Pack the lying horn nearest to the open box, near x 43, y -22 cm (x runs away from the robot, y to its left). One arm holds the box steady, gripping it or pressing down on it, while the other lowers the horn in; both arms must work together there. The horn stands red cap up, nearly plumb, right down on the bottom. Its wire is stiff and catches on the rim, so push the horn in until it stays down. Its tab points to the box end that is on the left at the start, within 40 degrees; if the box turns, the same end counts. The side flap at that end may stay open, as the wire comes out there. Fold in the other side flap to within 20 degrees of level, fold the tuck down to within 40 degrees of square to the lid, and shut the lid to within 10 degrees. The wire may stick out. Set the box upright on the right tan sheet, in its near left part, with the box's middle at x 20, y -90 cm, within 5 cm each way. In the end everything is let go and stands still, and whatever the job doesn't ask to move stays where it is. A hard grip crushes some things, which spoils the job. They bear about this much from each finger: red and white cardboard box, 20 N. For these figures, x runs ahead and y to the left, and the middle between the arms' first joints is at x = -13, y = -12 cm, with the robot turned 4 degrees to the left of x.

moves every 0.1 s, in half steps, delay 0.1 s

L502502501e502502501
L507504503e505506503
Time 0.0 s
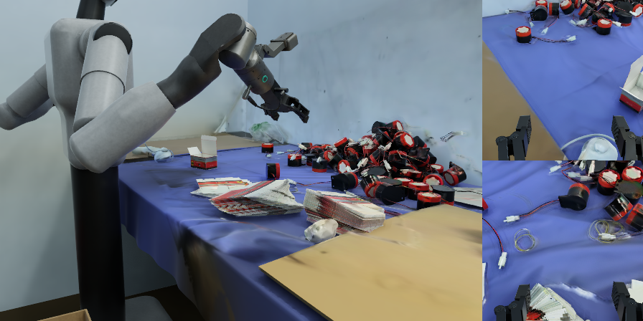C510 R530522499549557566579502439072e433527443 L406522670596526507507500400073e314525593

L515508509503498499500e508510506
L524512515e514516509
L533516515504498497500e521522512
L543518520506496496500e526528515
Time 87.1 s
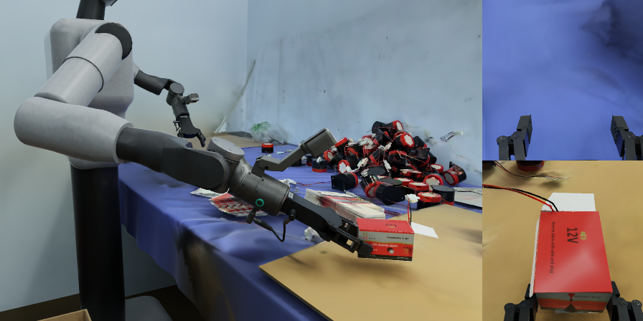C510 R550563406589543485483501402057e415517436 L455561644535571439413500450072e364476667

hold
hold
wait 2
R500508500
R500512500
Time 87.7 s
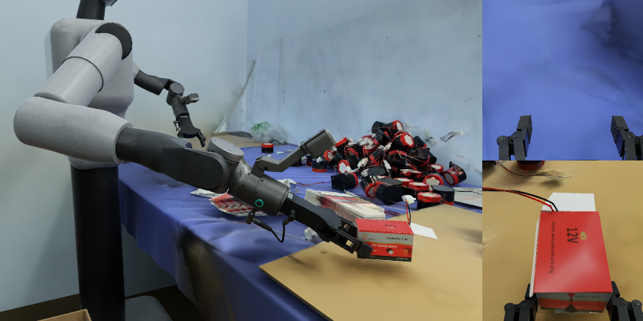C510 R550563406589543485483501401057e415517436 L455561644535571439413500450072e364476667

R500516500
R502512501
R501512503
R501510503
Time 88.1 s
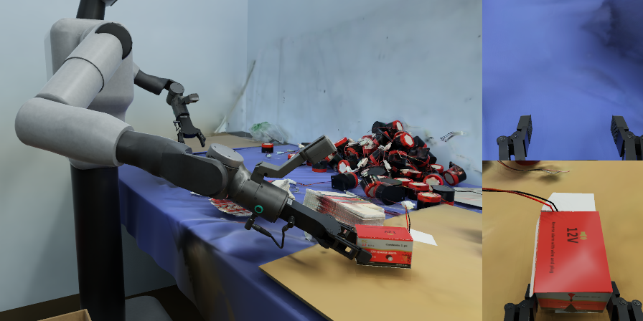C510 R550566406589544485483501402057e415518436 L455561644535571439413500450072e364476667

R499510502
R500510500
R502510501
R502510501
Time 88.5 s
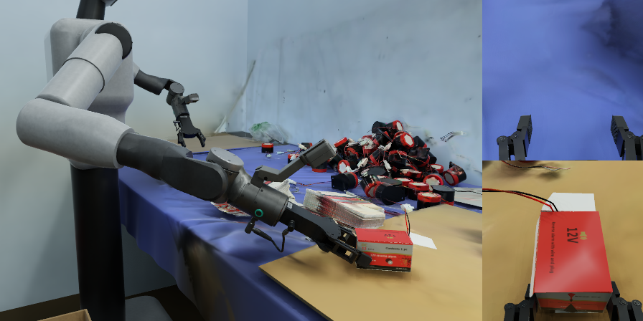C510 R550568406589544485483501401057e416518436 L455561644535571439413500450072e364476667

R501510503
R501510503
R501510503
R499510502
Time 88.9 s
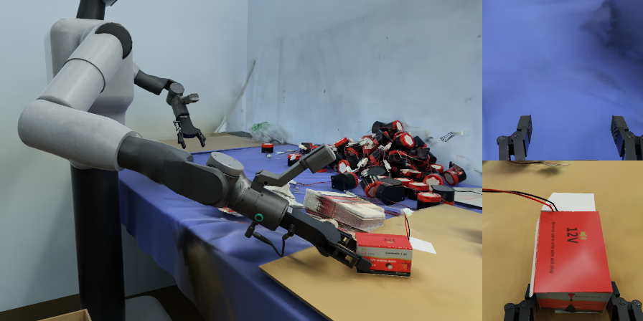C510 R550569406589544485483501401057e416519437 L455561644535571439413500450072e364476667

R499510502
R500510500
R500508500
R499506502
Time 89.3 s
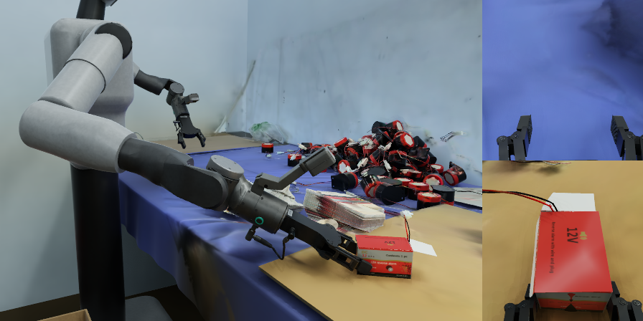C510 R550570406589543485483501401057e417519437 L455561644535571439413500450072e364476667

R497506501
R497508501
R499506502
R499506502
R497506501
R497506501
R497506501
R497504501
R497504501
R497504501
R497504501
R499504502
R499504502
R497504501499500502516
R497504501499500502516
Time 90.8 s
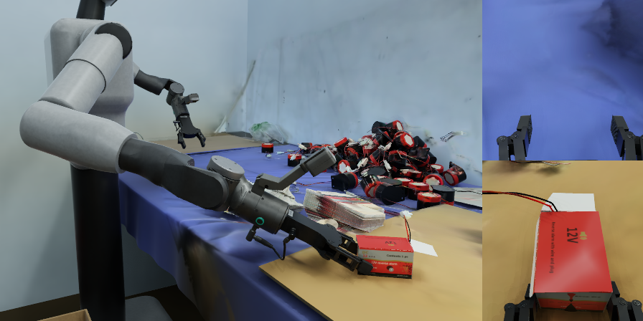C510 R550571406589544485483501401059e417519437 L455561644535571439413500450072e364476667

R501496498499500497512
R504492497
R501494498
R503496499
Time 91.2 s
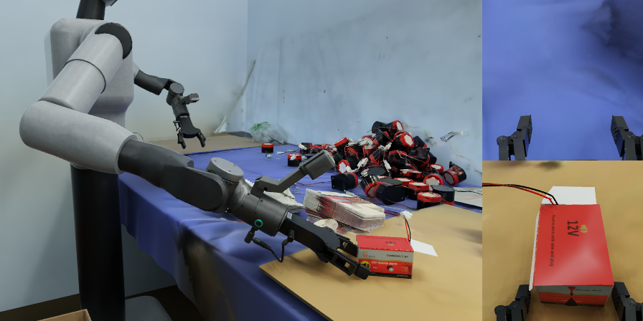C510 R550572406589544485483501401072e416519437 L455561644535571439413500450072e364476667

R502496501
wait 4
R488496501
R479492503
R471492504
R476492504
R479488503
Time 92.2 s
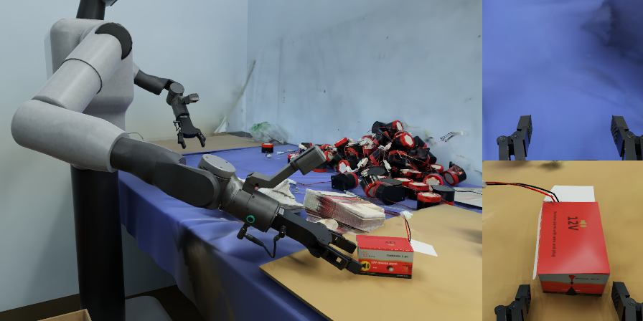C510 R546570407589543485483501401072e412519437 L455561644535571439413500450072e364476667

R481482502
R481478502
R479478501
R486486502
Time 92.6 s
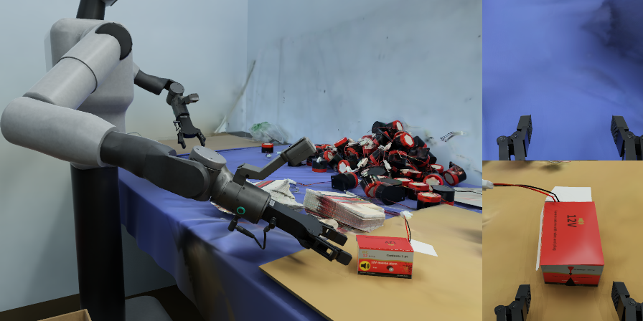C510 R542566408589543485483501401072e408517437 L455561644535571439413500450072e364476667

R488484501
R488480503
R486474502
R486474502
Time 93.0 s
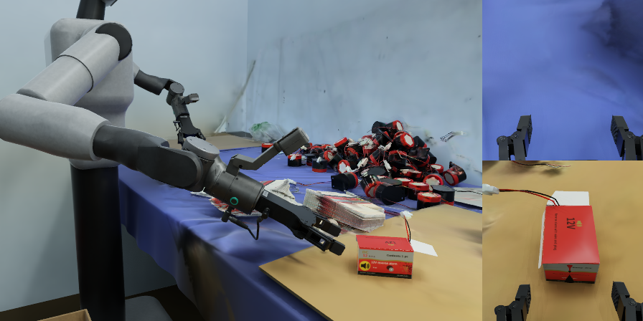C510 R540562408589543485483501401072e405516437 L455561644535571439413500450072e364476667

R486476502
R491488500
R496498500
hold
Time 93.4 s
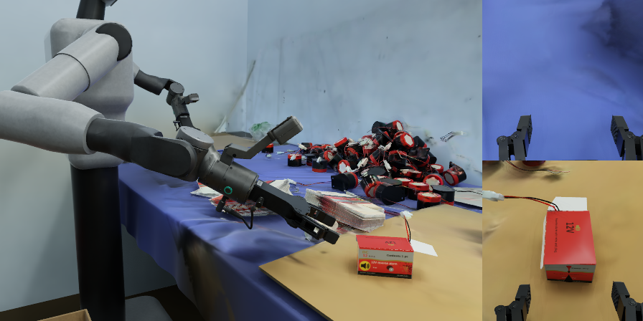C510 R538558408589543485483500401072e402515437 L455561644535571439413500450072e364476667

hold
hold
hold
hold
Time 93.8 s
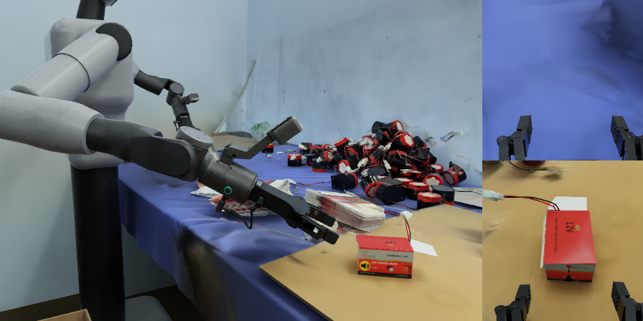C510 R538558408589543485483501401072e402515438 L455561644535571439413500450072e364476667

hold
hold
hold
hold
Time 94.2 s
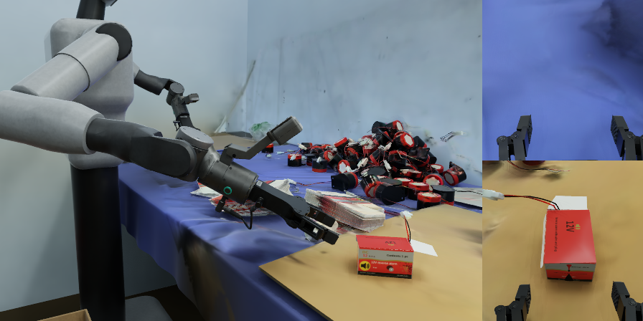C510 R538559408589543485483501401072e402514437 L455561644535571439413500450072e364476667

hold
hold
hold
hold
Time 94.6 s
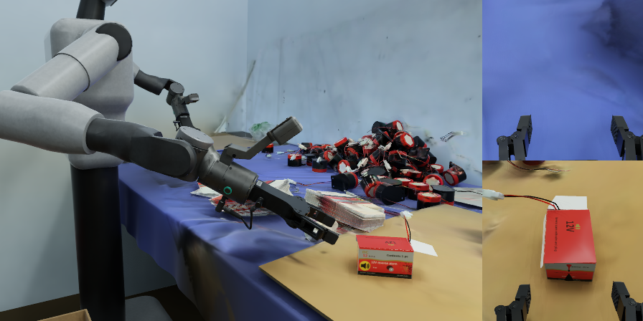C510 R538559408589543485483501401072e402514437 L455561644535571439413500450072e364476667

done
